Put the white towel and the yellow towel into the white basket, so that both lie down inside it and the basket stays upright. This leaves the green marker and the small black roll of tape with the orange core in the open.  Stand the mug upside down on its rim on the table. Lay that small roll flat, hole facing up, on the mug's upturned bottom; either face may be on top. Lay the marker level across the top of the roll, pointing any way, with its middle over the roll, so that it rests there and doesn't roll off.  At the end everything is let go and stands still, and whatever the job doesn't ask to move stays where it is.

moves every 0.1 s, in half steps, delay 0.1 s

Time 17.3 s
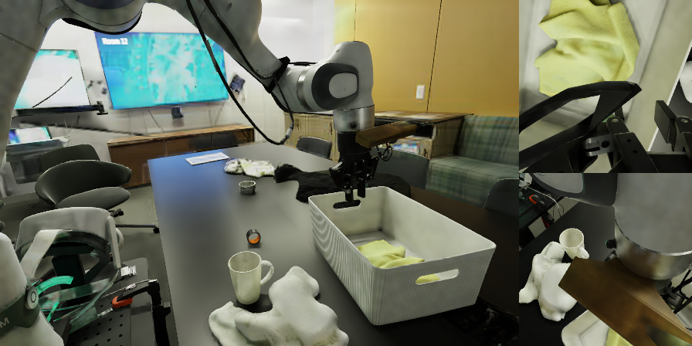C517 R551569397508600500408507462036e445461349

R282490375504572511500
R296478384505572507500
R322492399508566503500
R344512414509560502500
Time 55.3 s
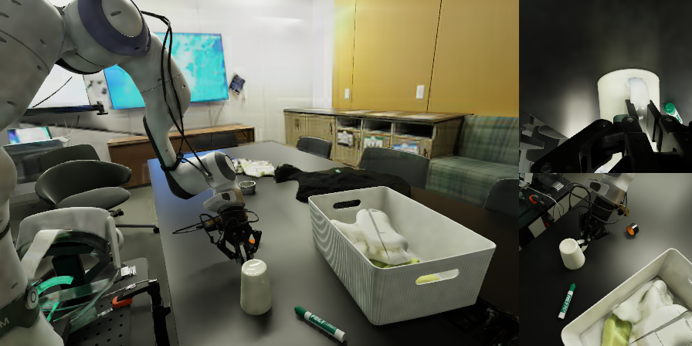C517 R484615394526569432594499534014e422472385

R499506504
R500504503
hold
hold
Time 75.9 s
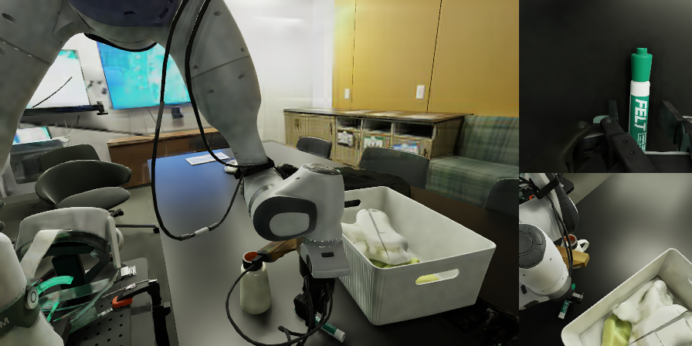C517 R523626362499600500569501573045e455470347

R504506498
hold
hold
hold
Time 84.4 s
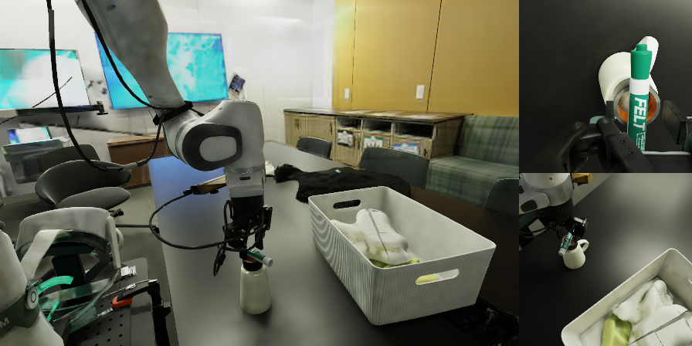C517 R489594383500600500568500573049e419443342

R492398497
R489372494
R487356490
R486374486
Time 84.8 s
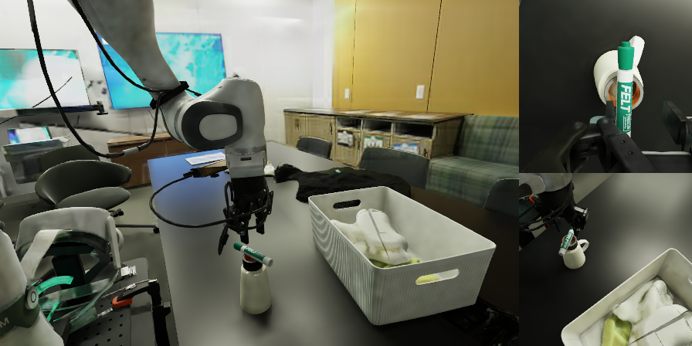C517 R490580385500600502568499573049e412440336

R485398483
R485438480
R487470482493500502500
R488488483493500502500
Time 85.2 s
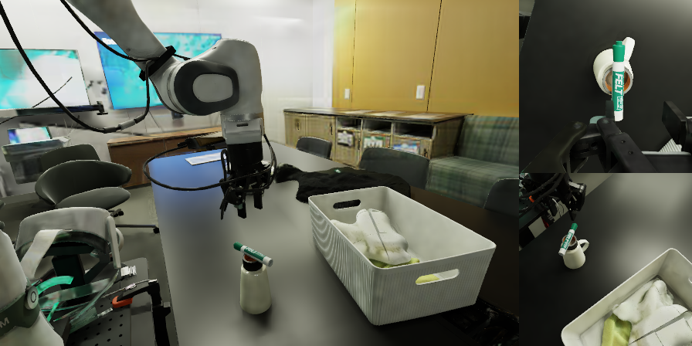C517 R489567385501600503568497574049e404438330

R490496484493502502500
R490498484493502502500
R490498484493502502500
R492496488494502501500
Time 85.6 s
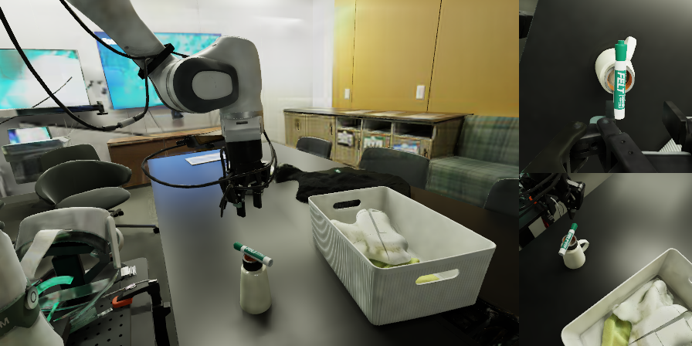C517 R489567384500600502568498574049e404438330

R492494494
R494494498
R496494499
hold
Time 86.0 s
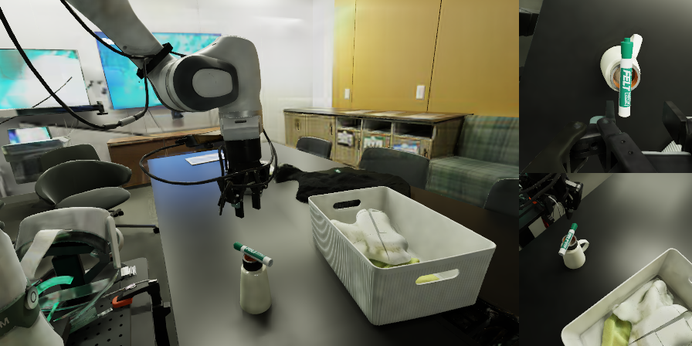C517 R488567383500600500568500573049e403438329

hold
hold
hold
hold
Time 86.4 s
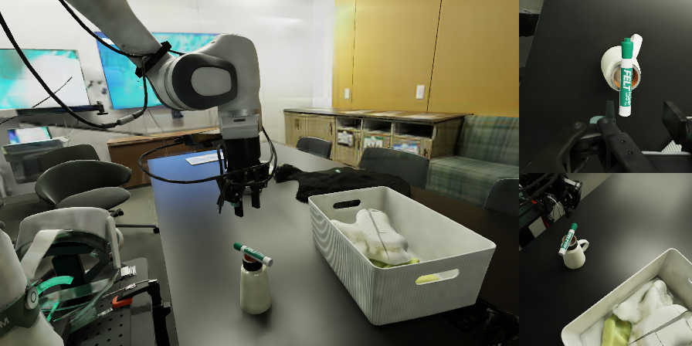C517 R488567383500600500568500573049e403437329

hold
hold
hold
hold
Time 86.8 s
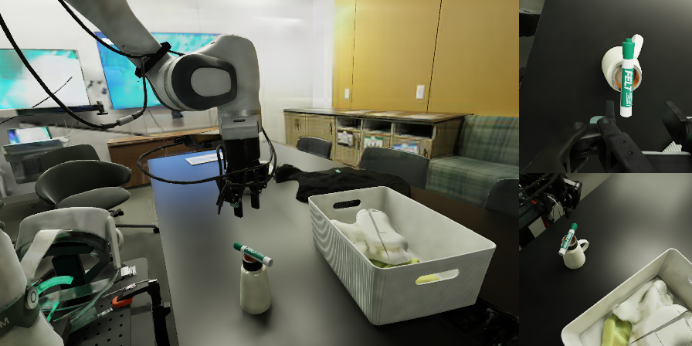C517 R488567383500600500568500573049e403437329

hold
hold
hold
hold
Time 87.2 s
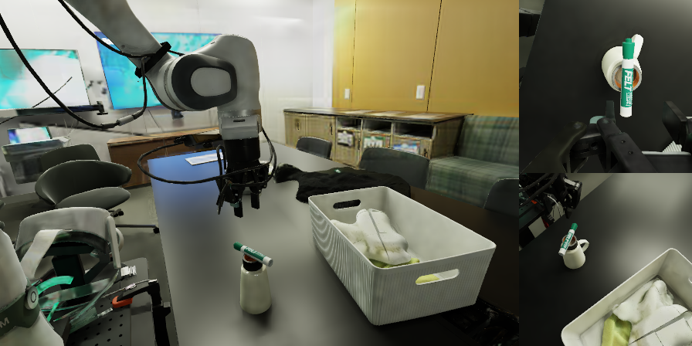C517 R488567383500600500568500573049e403437329

hold
hold
hold
hold
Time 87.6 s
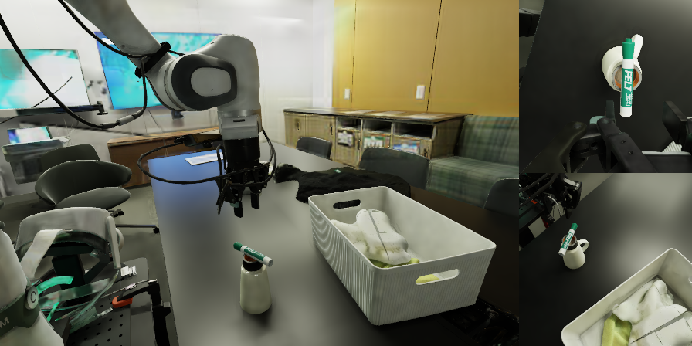C517 R488567383500600500568500573049e403437329

done
